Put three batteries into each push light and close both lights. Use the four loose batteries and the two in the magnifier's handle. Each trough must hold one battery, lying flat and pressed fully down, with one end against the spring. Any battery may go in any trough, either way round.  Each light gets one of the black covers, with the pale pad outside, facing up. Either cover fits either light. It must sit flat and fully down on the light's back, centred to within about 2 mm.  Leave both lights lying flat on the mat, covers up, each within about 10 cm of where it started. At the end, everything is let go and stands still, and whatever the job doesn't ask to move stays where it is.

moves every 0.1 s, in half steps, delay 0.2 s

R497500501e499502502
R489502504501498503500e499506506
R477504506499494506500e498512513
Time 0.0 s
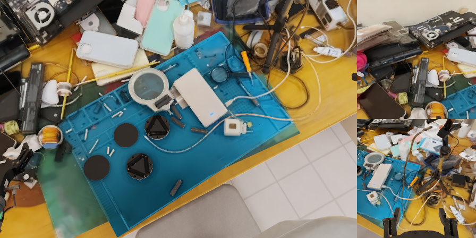C571 R594641328438557554566501575070e634636219 L405673291482558580598502520071e463665179

R463506508499492511500e497518521
R450508511498490513500e494526526
R438508512499488515500e490530533
R427504513499484515500e489534541
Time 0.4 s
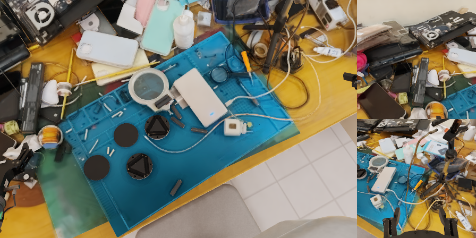C571 R588643329432553551562506578070e633639223 L405673291482558580598502520071e463665179

R416502512500482518500e487536549
R403498511500478518500e484536555
R394496508500476518500e483536563
R386492505501472516500e482534569
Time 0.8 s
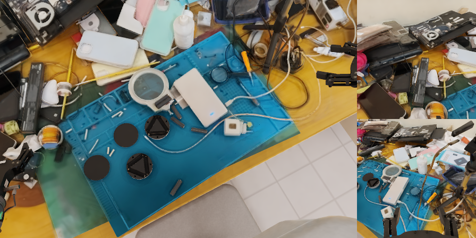C571 R572644331421545541551513585070e631645231 L405673291482558580598502520071e463665179

R380488499501470516500e479532574
R376482493500468513500e477526580
R376480486502468510500e475522583
R375478479505466507500e473516587
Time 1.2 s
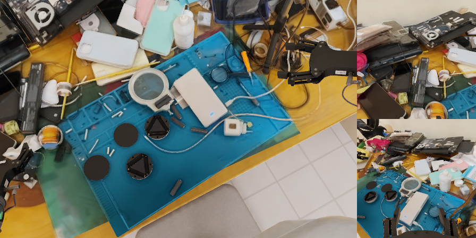C571 R548642331410536523531518593070e627651245 L405673291482558580598502520071e463665179

R377478469505464504500e470510588
R382480463506464501500e471502591
R389482459508464497500e471494591
R398488454508464493500e471486591
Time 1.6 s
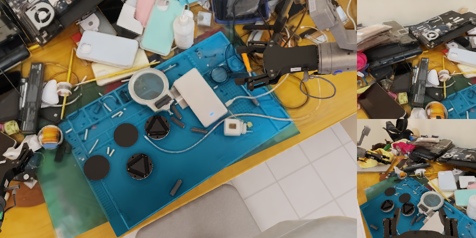C571 R524639324406533502507516598070e622653261 L405673291482558580598502520071e463665179

R408492451510466489500e472480589
R419500452511468487500e473472583
R432508453512470484500e475466579
R442516459513474482500e479460574
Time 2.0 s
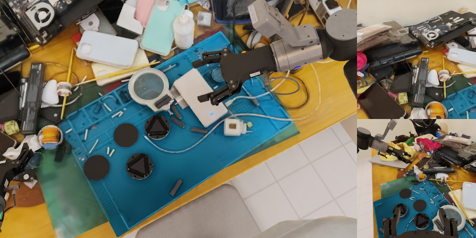C571 R507639315409539483487512598070e617651276 L405673291482558580598502520071e463665179

R456522463514476480500e482456569
R468530469516478477500e483452563
R479534479516480477500e484448559
R489536486516484477500e488446552
